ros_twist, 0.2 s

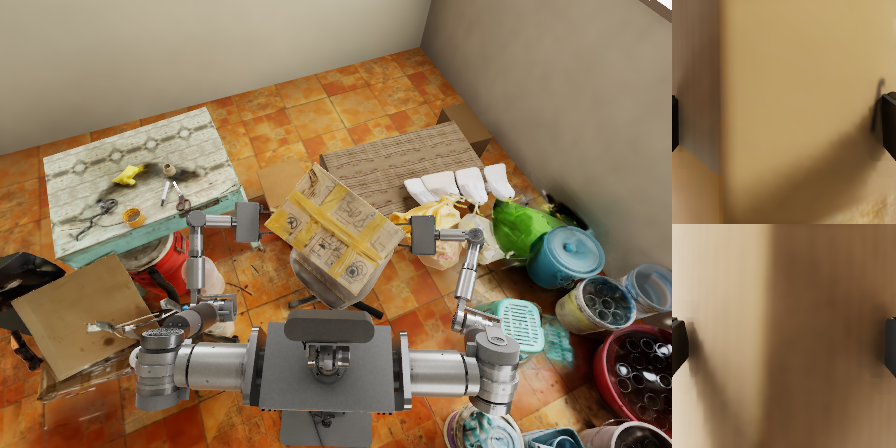R 542 -245 204, 16 92 -36, -86 -5 -51, 72. L 568 228 221, 22 -89 -40, 87 0 49, 71. Camera -92 -6 1440, 48 0 -88, 3 -100 2

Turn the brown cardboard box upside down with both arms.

right_twist: {linear: {x: -0.028, y: -0.001, z: 0.077}, angular: {x: 0.19, y: -0.66, z: 0.17}}
right_gripper: {position: 0.071}
left_twist: {linear: {x: -0.047, y: -0.002, z: 0.102}, angular: {x: -0.18, y: -0.68, z: -0.17}}
left_gripper: {position: 0.070}
